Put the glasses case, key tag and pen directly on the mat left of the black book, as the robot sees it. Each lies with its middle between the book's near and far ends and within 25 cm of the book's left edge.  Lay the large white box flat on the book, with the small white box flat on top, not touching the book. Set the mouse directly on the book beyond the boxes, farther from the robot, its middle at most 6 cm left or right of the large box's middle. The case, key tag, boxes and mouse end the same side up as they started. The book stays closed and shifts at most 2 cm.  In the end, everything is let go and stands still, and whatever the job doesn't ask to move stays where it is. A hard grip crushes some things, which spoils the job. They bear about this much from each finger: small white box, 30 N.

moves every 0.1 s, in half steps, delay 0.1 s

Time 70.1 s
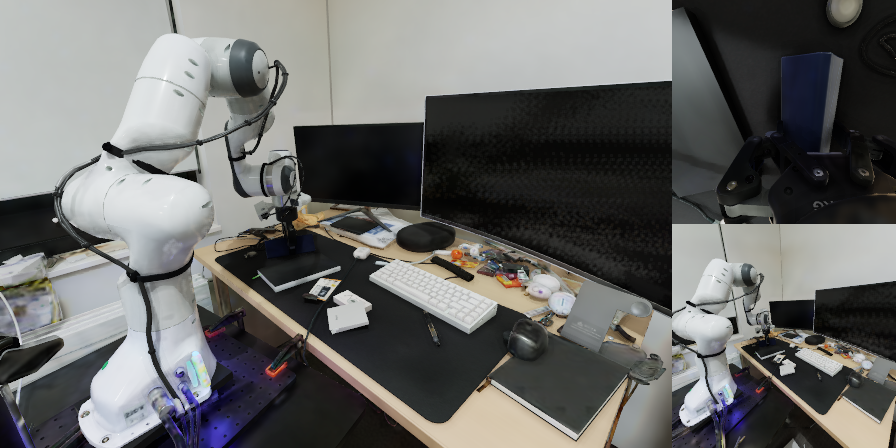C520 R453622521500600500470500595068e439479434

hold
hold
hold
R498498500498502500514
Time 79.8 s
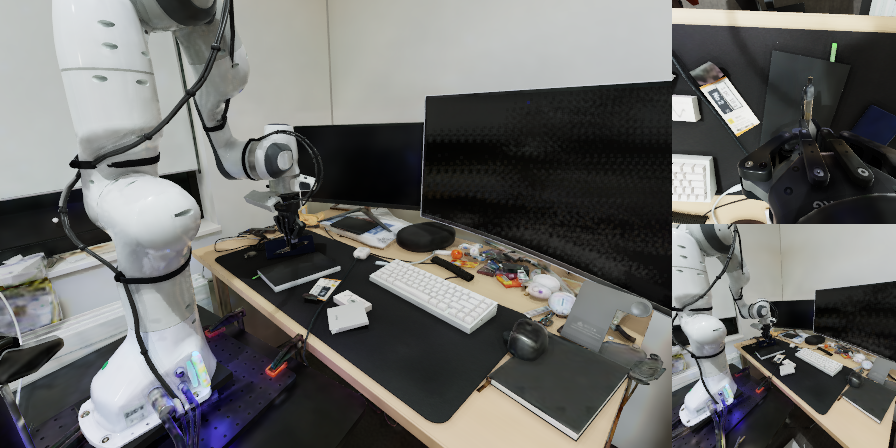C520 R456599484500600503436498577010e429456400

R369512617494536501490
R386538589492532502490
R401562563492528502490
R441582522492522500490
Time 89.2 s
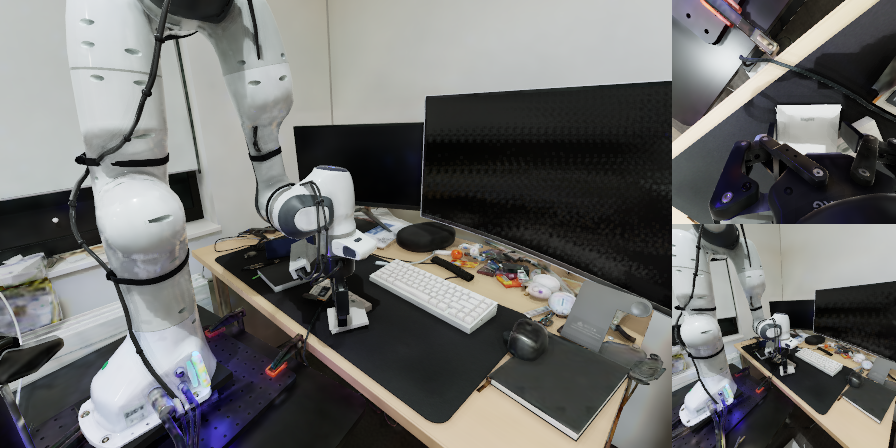C520 R496619417500600500491500600088e443457391

R498520498
R498518500
R500514500
R500508502
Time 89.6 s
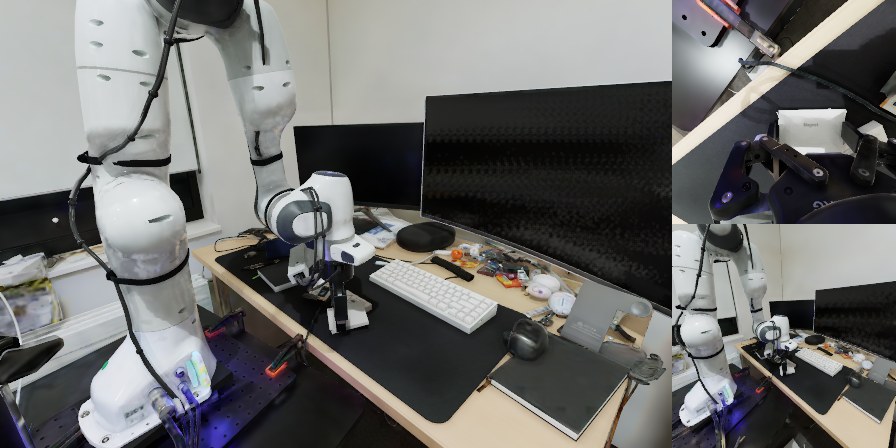C520 R495621416500600500492500600088e445458392

R501504504
R503502504
R503502504
R503502504
R503502504
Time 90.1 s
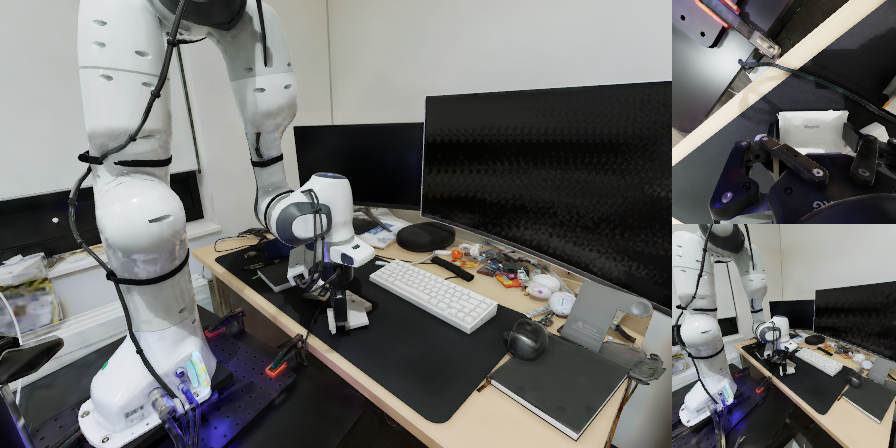C520 R495622416499600500492500600088e446458393

R502502502
R504500501
R506500499
R506500499
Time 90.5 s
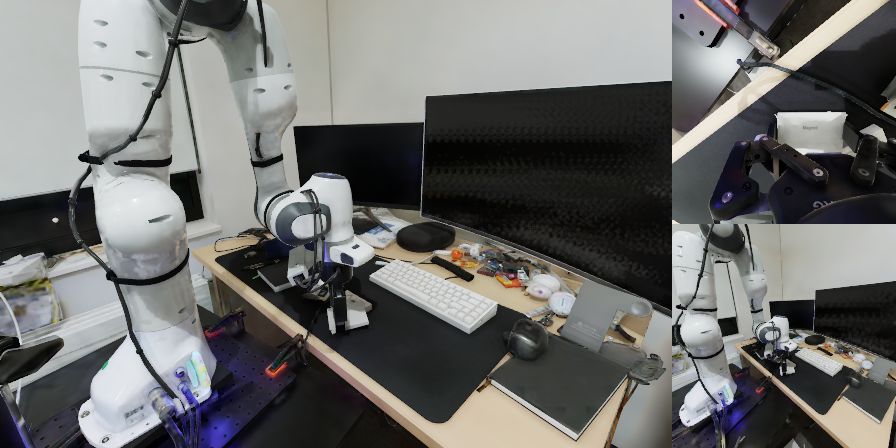C520 R495622417499600500491500600088e446459393

hold
hold
hold
hold
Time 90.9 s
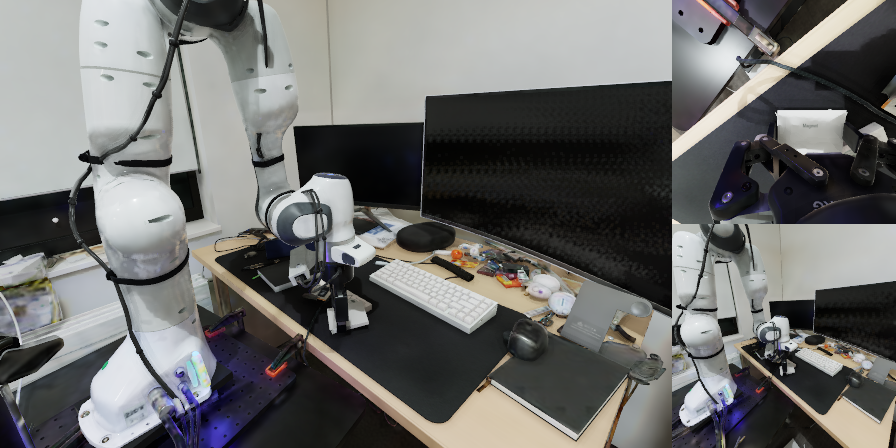C520 R495622416499600500491500600088e446459393

hold
hold
R498500500500500500477
R498498500500500500477
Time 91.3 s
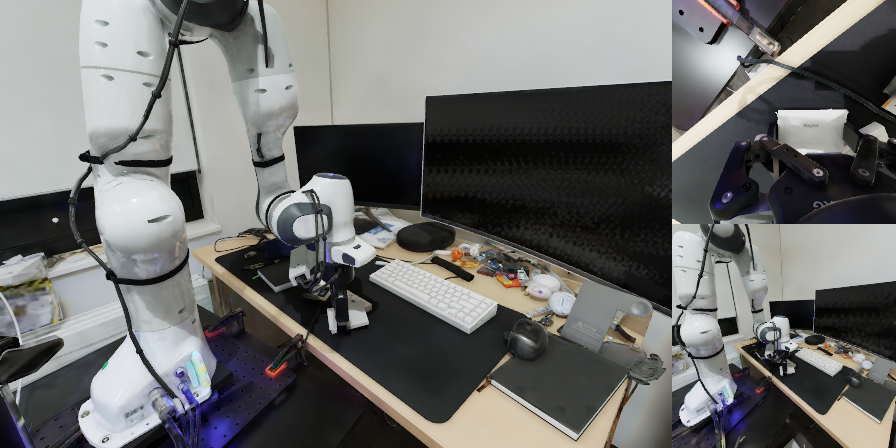C520 R495622416499600500491500600085e447459393

R498498500500500500480
R498498500500500500485
R498500500500500500485
R498500500500500500485
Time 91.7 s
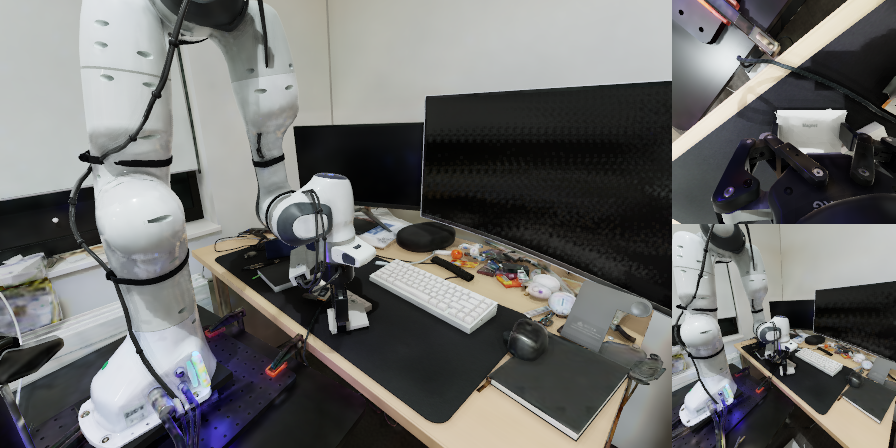C520 R495622416499600500491500600080e445458392

R498480500
R498460500
R487430517500496502490
R474400532498492502490
R443400571499486504490
R417410605497480507490
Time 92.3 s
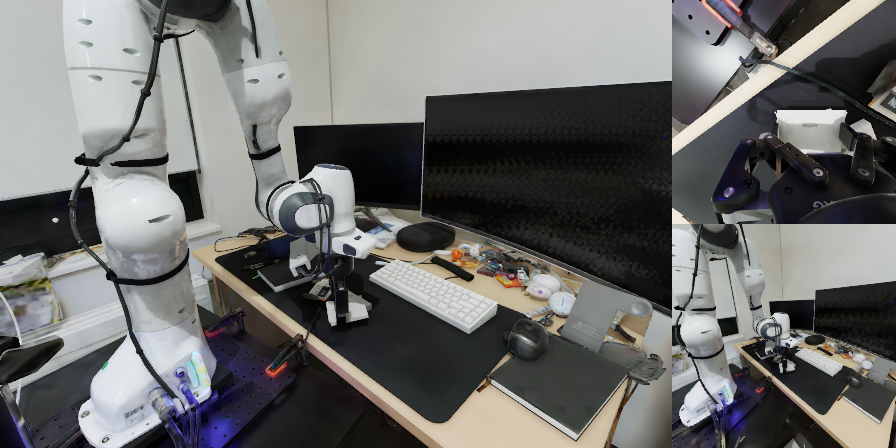C520 R493612422497600500485500599080e438455389

R392438632496472509490
R382464643495468513490
R381480645495466515490
R387490644493466516490
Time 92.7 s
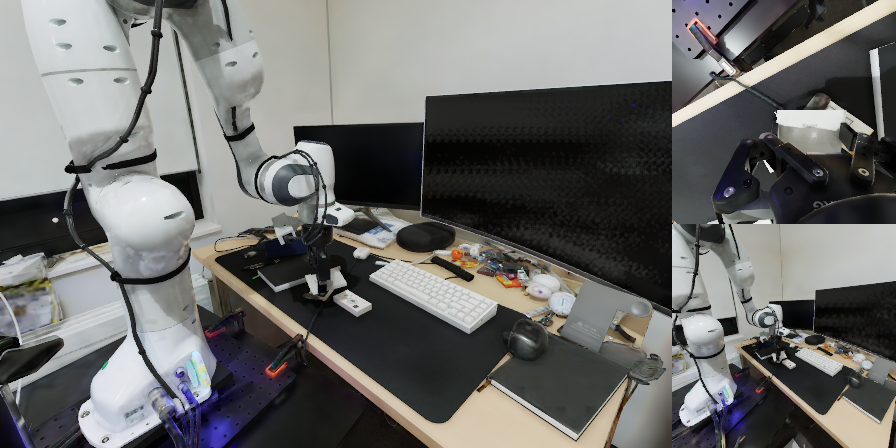C520 R478607441493600498469500595080e430454388

R391496645493468516490
R393504646491468516490
R400512637491474516490
R405518626491478514490
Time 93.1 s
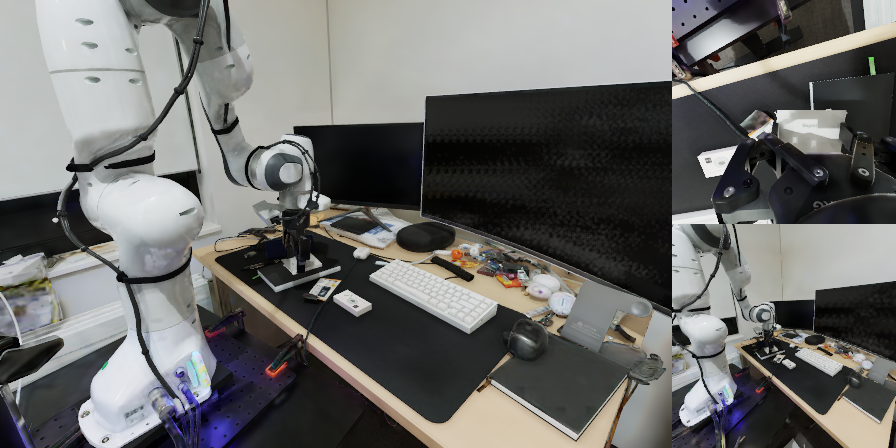C520 R462605462488599494452500588080e430455395

R427534580492486512490
R443548540493494507490
R465554507495500505490
R480552494
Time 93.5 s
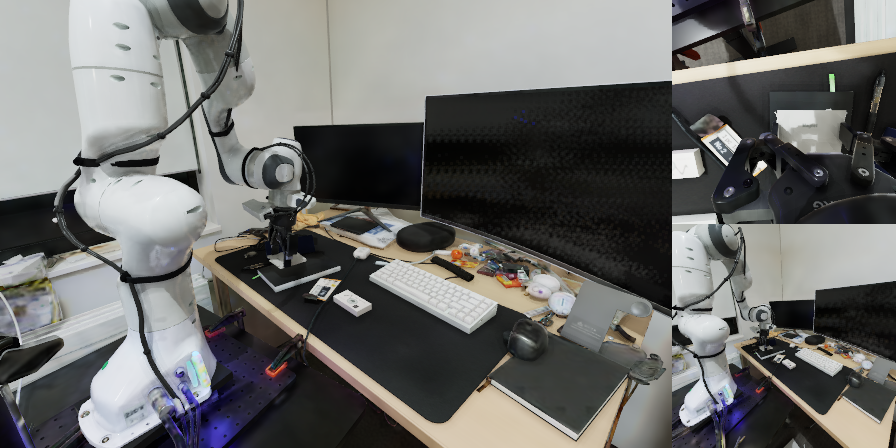C520 R452611470484598490445500583080e433458404

R491544494
R493538495
R493530495
R495524495
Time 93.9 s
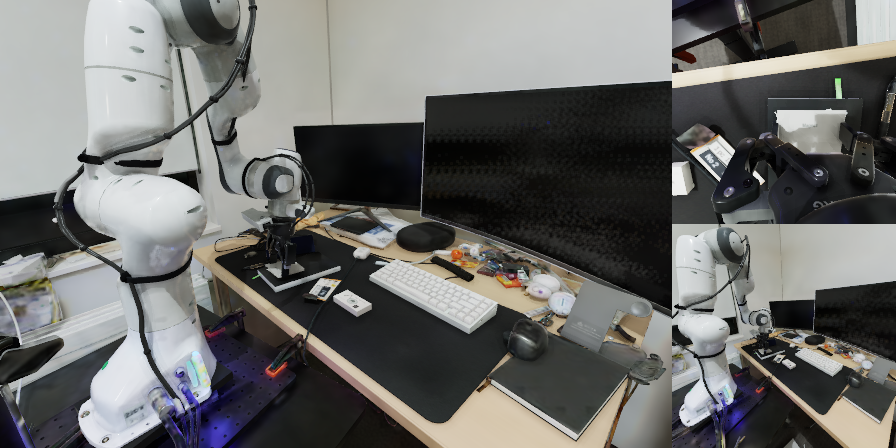C520 R451616470483598489445500584080e435460408

R495516497
R497510496
R498506498
R498504498
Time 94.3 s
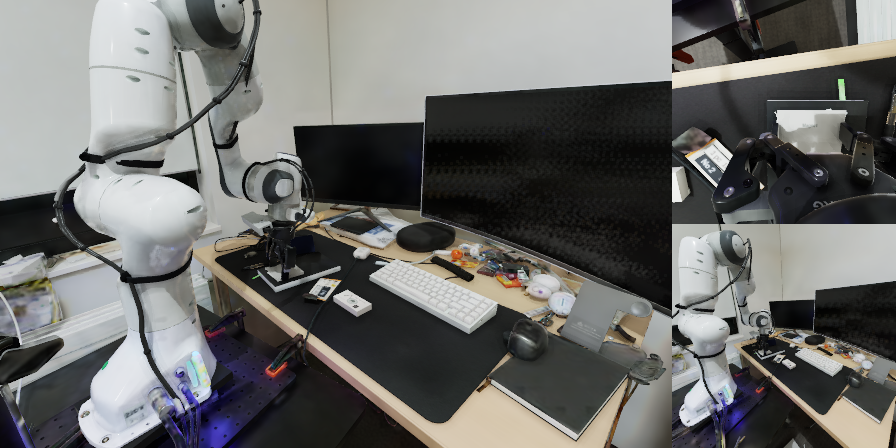C520 R451617470483598489445499584080e436461409

R498504498
R498504498
R497504496
R497502496
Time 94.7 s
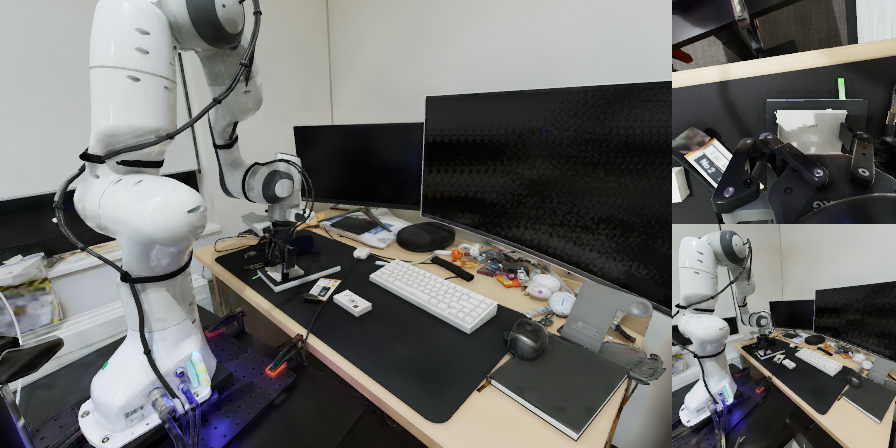C520 R451618470483598490446499584080e436461410

hold
hold
hold
hold
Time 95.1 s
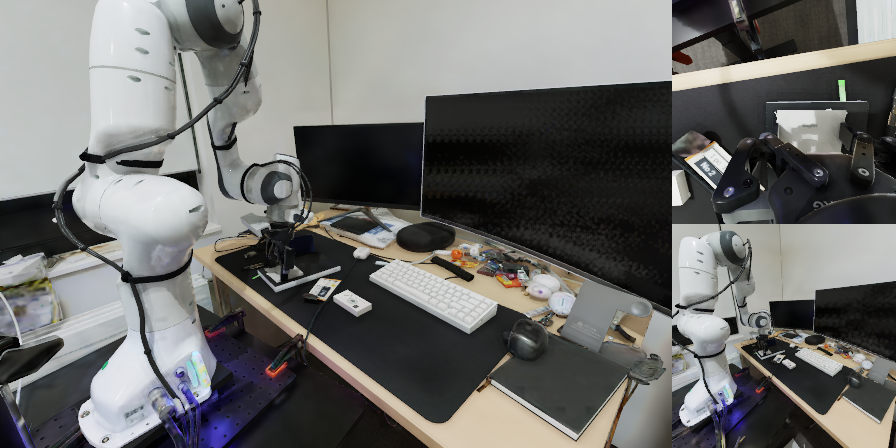C520 R450618469484598490447500585080e436461410

hold
hold
R500498500500498500514
R500498500500498500508
R500498500500498500508
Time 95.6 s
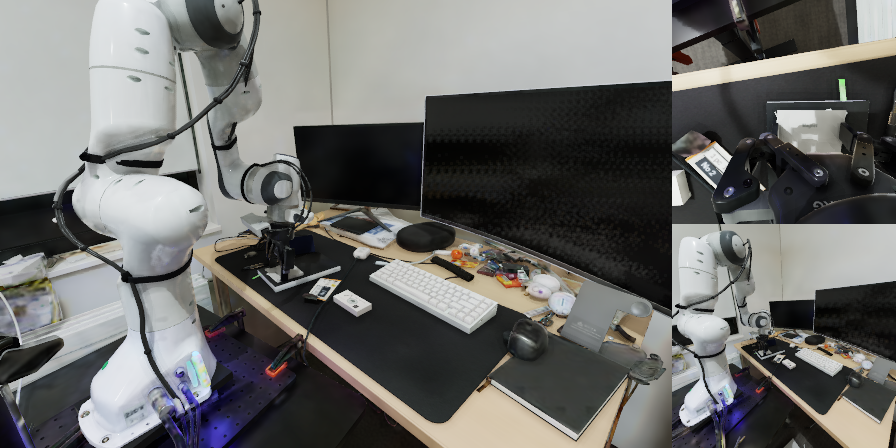C520 R450618469484598490447500585087e435461410

hold
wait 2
R500476500
R502454500
R525426485498506500482
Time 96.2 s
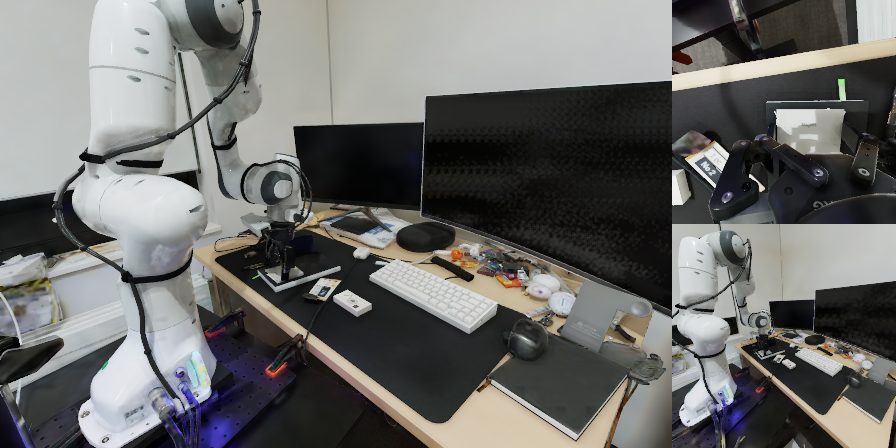C520 R451617470484598491447499585088e435460408

R548404468498514498482
R594414440497544495485
R628434419496572493495
R640462404496592491500
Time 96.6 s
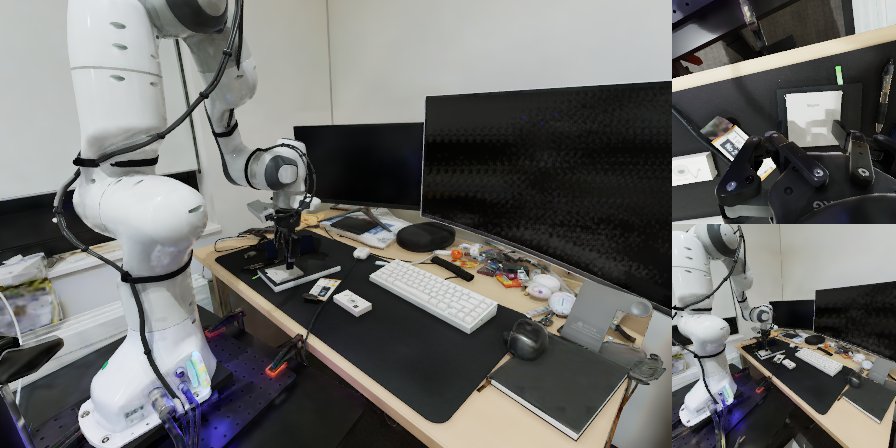C520 R465605465486599495467500594070e432456399

R637482402494602489500
R627494411494606489500
R622498420493608485500
R625500421494608483500
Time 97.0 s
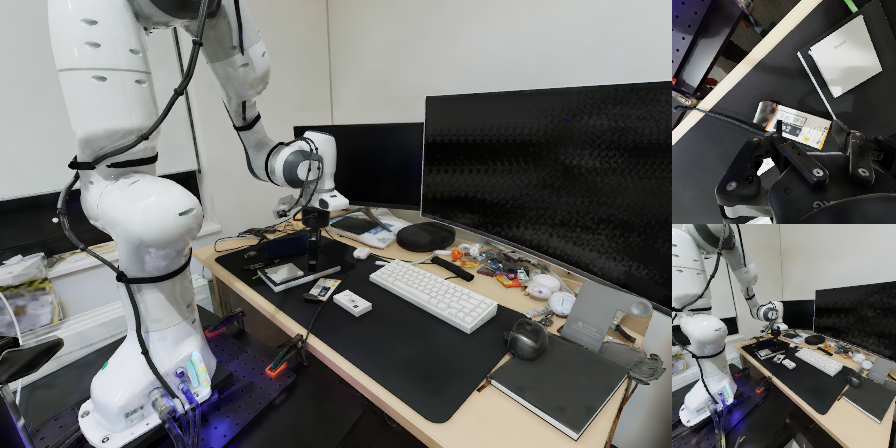C520 R485603452489599499520503598070e434455393

R629502420494608483500
R630510416495602485500
R631522412495596487500
R589546427496572489500
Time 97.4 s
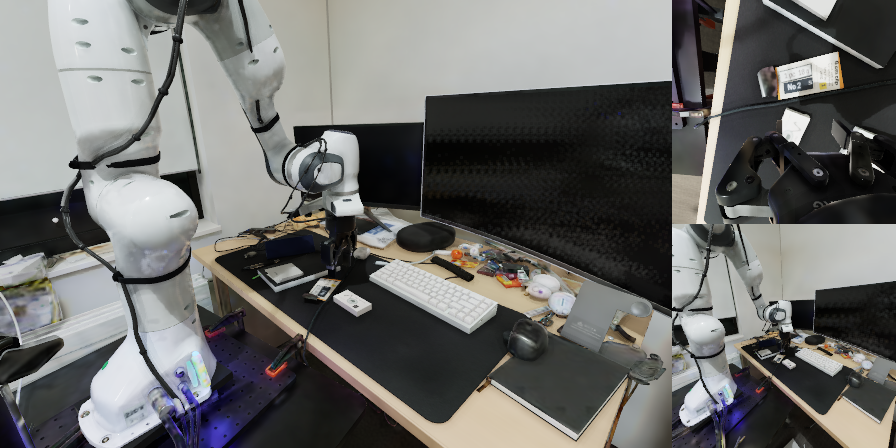C520 R502603440497600502566500575070e438456392

R548566443494552493500
R514574467495530497500
R496572480496514499500
R497550486496506499500
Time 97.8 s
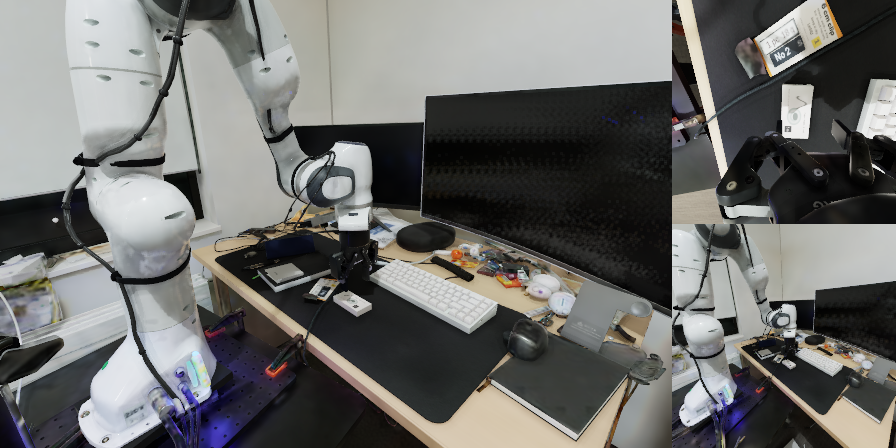C520 R505611435500600502577499564070e442457394

R501532494
R504516497
R504510499
R504508499
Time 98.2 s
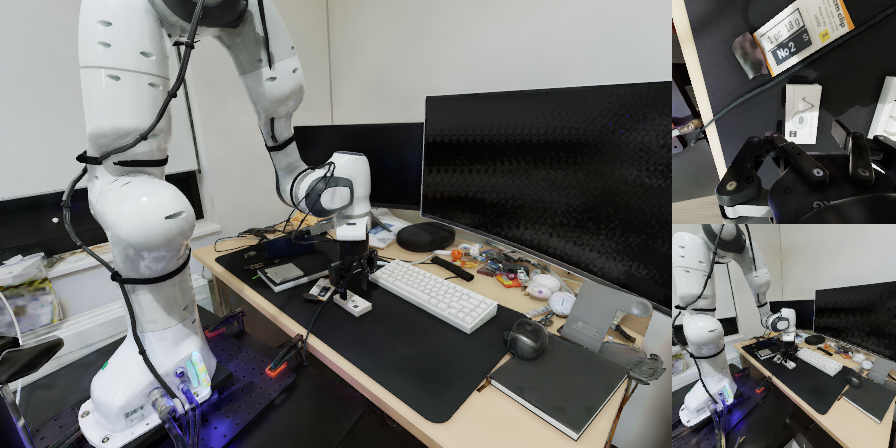C520 R505614434500600501578500563070e444459396

R504508499
R502508500
R502508500
R504506499
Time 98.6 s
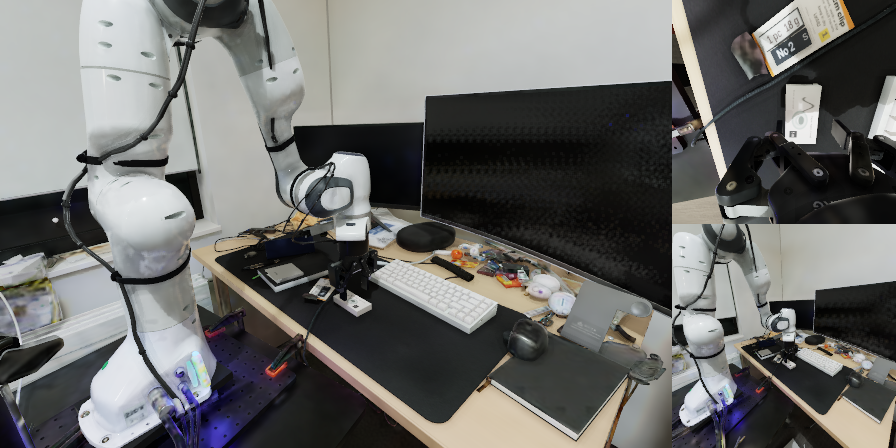C520 R505614434500600500578500563070e445459396

R504504499
R506500499
R506498501
R504498501
